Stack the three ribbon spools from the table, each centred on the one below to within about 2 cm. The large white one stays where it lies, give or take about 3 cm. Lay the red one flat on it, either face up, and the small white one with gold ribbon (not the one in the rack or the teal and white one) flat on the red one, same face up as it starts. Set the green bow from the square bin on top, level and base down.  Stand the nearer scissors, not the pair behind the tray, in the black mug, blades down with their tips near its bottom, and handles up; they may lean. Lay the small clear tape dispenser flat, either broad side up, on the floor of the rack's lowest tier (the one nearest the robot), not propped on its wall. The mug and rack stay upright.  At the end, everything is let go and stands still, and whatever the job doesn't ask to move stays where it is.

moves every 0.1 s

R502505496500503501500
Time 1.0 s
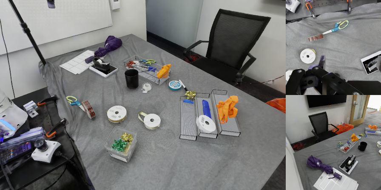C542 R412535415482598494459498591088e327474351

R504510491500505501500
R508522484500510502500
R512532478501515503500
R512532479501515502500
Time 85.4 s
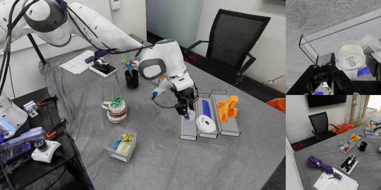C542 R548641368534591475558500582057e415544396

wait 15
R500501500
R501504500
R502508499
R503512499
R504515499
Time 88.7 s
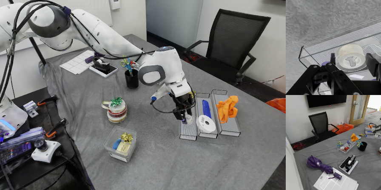C542 R547649367533591474559502581057e416549396

R508514501
R508514500
R508512500
R509509500
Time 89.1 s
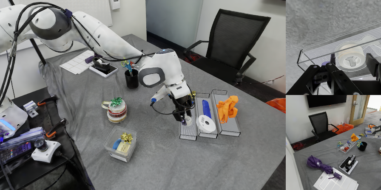C542 R547651367533591474559502581057e416550395

R509507500
R509505500
R508505500
R508505500
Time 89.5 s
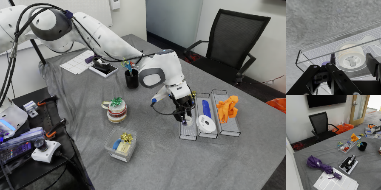C542 R547651367533591475559501581057e416551395

R507505500
R505504500
R503502500
hold
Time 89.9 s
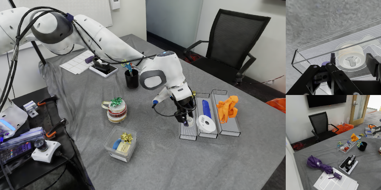C542 R549652367535591475559500581057e417553393

hold
hold
R498500501
R498500501
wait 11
R498500500500500501514
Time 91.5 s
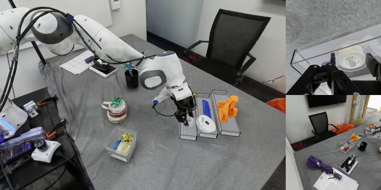C542 R549652367535590475559500581057e417553393

R498500500500500501512
R498500499500500501512
R499500499500500501505
R500498498
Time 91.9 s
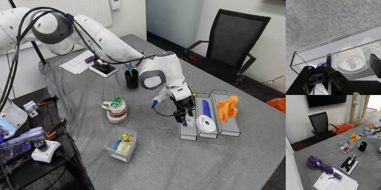C542 R549653368534591475559500581068e417553394

R500498498
R501498498
R501498498
R501497498
R501497498
R501497498
R501494499
R500492500
R498485501
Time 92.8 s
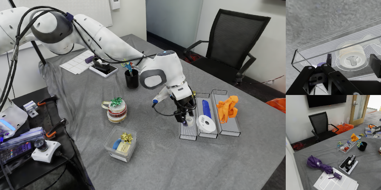C542 R549652367534591476559500581068e417552394

R496479502
R491471503
R486466504
R479459504
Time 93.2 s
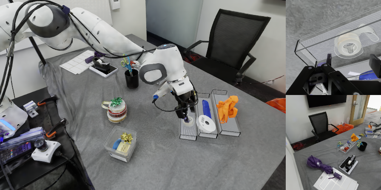C542 R549644367535590476560498580068e416546395

R472454503
R468452502499498502520
R466452501499498502520
R469462501499498502518
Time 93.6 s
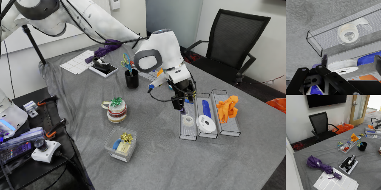C542 R545631368535590475560499580080e412535399

R473472500499498502508
R479485500
R486493499
R491498499
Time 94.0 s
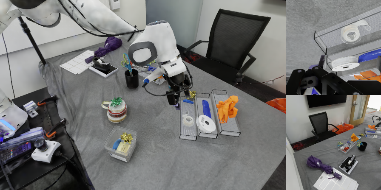C542 R540625368534591476560499580088e408527401

R494498499
R496498499
R497497500
R499496501
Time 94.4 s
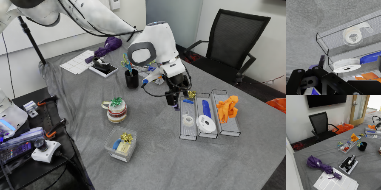C542 R538625368533591475559500581088e407527402

R500496501
R501497500
hold
hold
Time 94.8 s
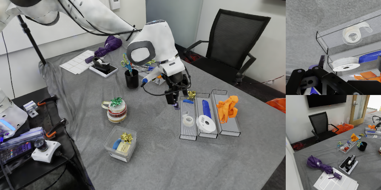C542 R538624368534591475558501581088e407526402

hold
hold
hold
hold
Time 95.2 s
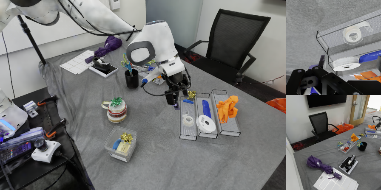C542 R538624368534591475558501581088e407526402

hold
hold
hold
hold
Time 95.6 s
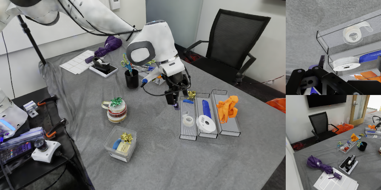C542 R538624368534591475558501581088e407526402

hold
hold
hold
hold
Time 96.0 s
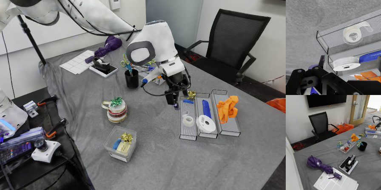C542 R538624368534591475558501581088e407526402

done
